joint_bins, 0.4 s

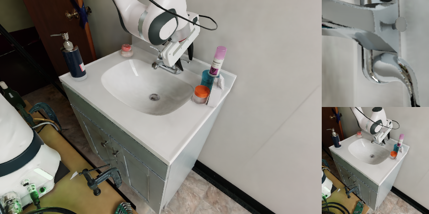R joints -7 20 -4 -128 0 177 -48, 645 -117 71, 45 -10 -89, 89 -7 46, 62. Camera 35 -402 453, 58 38 -72, 60 -80 5

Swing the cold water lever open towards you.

129 128 127 128 131 128 125 199
